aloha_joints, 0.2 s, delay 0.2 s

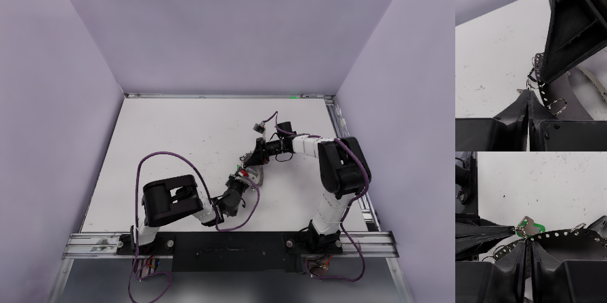R joints 13 109 60 -13 -70 -16, 302 -77 86, -6 95 -30, 71 -17 -68, 2. L joints -71 117 39 76 -54 13, 268 -44 92, 95 -30 -2, -29 -92 -26, 2. Camera -110 11 854, 52 -1 -86, -1 -100 0
[-1.244, 2.043, 0.685, 1.332, -0.941, 0.227, 0.02, 0.218, 1.911, 1.044, -0.231, -1.227, -0.271, 0.03]

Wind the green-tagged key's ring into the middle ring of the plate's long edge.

[-1.236, 2.030, 0.689, 1.301, -0.943, 0.235, 0.16, 0.218, 1.917, 1.041, -0.215, -1.254, -0.269, 0.00]
